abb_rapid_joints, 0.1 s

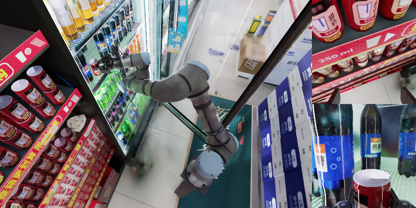R joints -98 -133 -79 23 141 -8, 808 -338 1269, 72 69 -11, 69 -72 0, 51. L joints -43 -52 -110 -87 70 42, 368 364 1355, 48 1 -88, 1 -100 0, 88. Camera 76 3 1936, 35 -44 -83, -78 -63 0
T_ROB_R: MoveAbsJ [-97.7,-133.2,-79.5,22.6,141.2,-8.3], vmax, fine, tool0;
T_ROB_R: g_MoveTo 50.6;
T_ROB_L: MoveAbsJ [-43.4,-52.0,-110.4,-86.6,70.0,42.0], vmax, fine, tool0;
T_ROB_L: g_MoveTo 87.6;

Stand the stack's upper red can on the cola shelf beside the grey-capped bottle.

T_ROB_R: MoveAbsJ [-98.2,-132.4,-80.8,23.1,141.7,-8.4], vmax, fine, tool0;
T_ROB_R: g_MoveTo 66.9;
